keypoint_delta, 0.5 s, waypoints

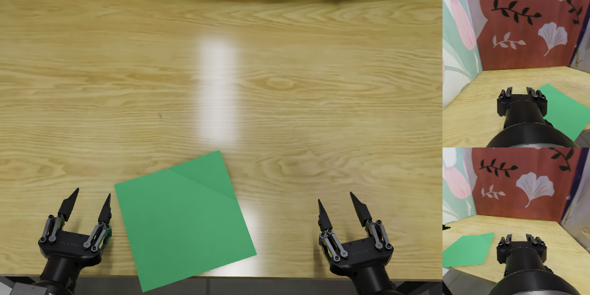R 180 821 294, -21 28 94, 97 -1 22, 50. L -206 839 309, 16 31 94, 98 2 -18, 51. Camera 927, 0 90 43, 100 0 0

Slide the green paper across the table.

R464522487519510496420511479 L510517505464506501565509486
